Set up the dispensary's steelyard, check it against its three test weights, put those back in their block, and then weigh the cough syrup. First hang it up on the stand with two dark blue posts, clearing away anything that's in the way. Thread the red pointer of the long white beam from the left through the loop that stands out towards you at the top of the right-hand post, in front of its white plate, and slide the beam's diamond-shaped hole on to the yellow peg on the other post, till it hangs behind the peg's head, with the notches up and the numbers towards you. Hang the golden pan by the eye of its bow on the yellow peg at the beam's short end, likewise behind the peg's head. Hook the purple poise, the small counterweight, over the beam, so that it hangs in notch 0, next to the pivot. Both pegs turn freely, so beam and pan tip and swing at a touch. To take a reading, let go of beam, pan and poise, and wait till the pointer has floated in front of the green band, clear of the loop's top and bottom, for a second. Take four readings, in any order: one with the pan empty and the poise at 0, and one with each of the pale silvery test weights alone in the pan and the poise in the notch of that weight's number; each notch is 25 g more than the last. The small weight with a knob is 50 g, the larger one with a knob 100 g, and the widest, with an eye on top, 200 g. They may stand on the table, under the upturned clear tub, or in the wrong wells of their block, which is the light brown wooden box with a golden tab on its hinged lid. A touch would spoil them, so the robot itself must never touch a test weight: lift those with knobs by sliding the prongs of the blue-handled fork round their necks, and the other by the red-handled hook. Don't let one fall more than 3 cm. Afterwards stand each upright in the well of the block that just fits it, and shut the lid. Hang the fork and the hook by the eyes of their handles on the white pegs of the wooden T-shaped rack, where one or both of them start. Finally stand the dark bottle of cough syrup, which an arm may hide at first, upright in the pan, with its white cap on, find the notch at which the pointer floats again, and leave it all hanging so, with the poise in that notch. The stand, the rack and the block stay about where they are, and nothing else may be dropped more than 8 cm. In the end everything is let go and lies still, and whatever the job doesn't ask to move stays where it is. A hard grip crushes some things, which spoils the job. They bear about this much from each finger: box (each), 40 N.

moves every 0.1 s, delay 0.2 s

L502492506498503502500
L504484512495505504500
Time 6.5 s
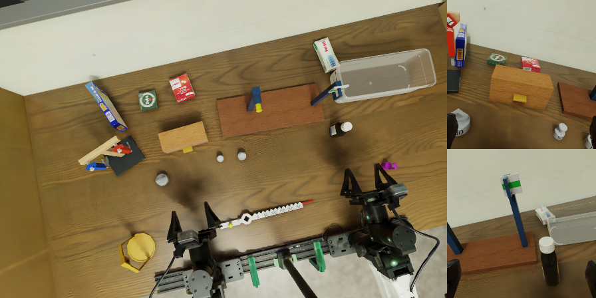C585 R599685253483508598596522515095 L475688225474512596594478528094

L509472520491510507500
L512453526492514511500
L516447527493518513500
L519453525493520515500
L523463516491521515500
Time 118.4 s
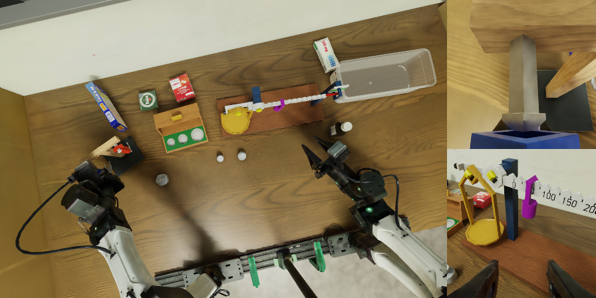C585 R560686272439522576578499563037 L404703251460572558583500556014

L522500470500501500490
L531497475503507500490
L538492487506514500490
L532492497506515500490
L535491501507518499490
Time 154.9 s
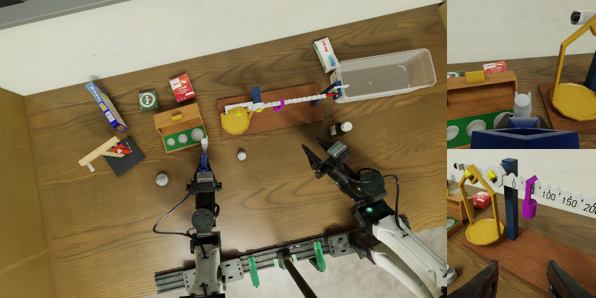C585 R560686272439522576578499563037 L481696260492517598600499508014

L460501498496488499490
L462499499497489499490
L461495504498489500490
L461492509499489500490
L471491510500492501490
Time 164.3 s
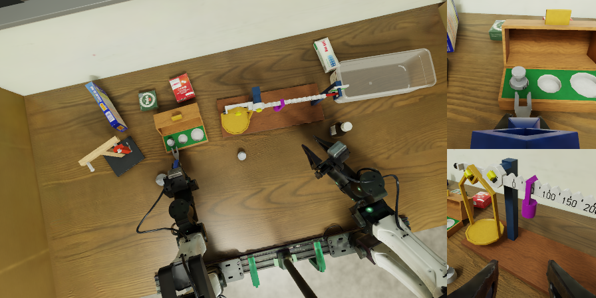C585 R560686272439522576578499563037 L460715257473535590596499530014

L496495499
L496495500
L496495500
L497496501
L498496501
L499497501
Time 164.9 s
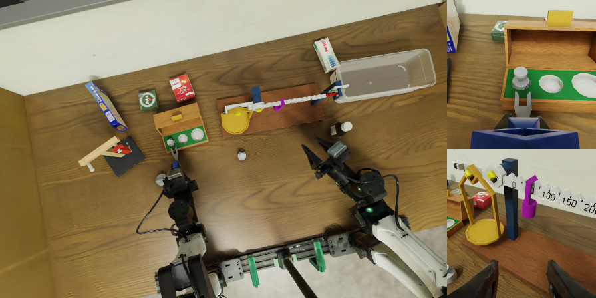C585 R560686272439522576578499563037 L459714257472534590595499530014

L499497501
L499497501
L499497501
L499497501
L499497501
L500498501
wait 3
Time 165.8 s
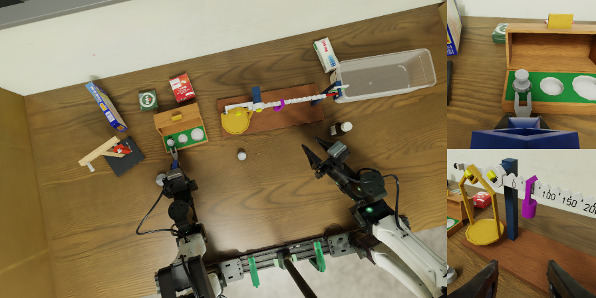C585 R560686272439522576578499563037 L459714257471534590595500531014

hold
R495501503500503501500 L502489497
R490503506501506502500 L503478493
R484504512501513502500 L504469491
R481506516499518503500 L504470490
R481505523500524504500 L503485492
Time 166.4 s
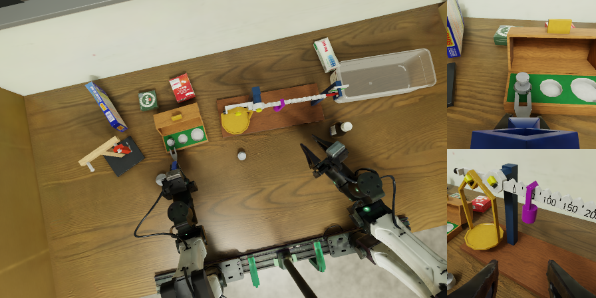C585 R557686273440520578579499561037 L459707256471533590595500531014

R482502528502528505500 L503497495
R484507528502530505505 L502507497497500499490
R486508527502531505505 L502509497496500499490
R495504520502525504500 L502508497497500499490
R499502519502520504500 L501505498
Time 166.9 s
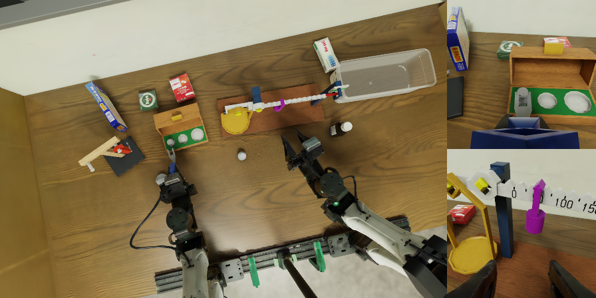C585 R545691281461518591592501539041 L460702254471532590595500531014

R499500520502517504500 L501504498
R493502519502513503500 L501504498
R492502514501510503500 L501504498
R494502512501507502500 L501503499
R495501510501505502500 L500502499
